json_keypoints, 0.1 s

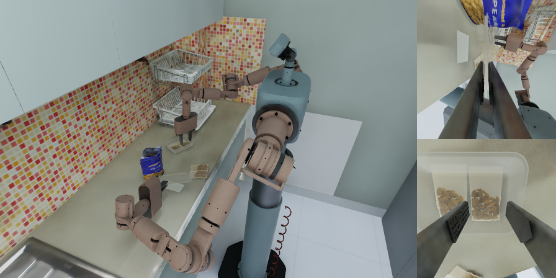R 557 -165 45, 12 -7 -99, -49 -87 1, 58. L 431 295 129, 11 -94 -33, 15 -31 94, 5. Camera -70 995 951, 31 -76 -56, -93 -38 0
{"right": {"points": [543.2, -156.0, 163.9, 576.2, -130.7, 44.9, 538.1, -198.3, 45.3]}, "left": {"points": [417.5, 408.0, 168.5, 433.0, 291.5, 141.0, 429.3, 299.1, 117.7]}}

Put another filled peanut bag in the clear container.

{"right": {"points": [544.1, -156.5, 178.9, 577.1, -131.2, 59.9, 538.9, -197.9, 60.0]}, "left": {"points": [417.7, 407.9, 168.7, 432.7, 292.2, 138.9, 429.6, 298.4, 120.1]}}
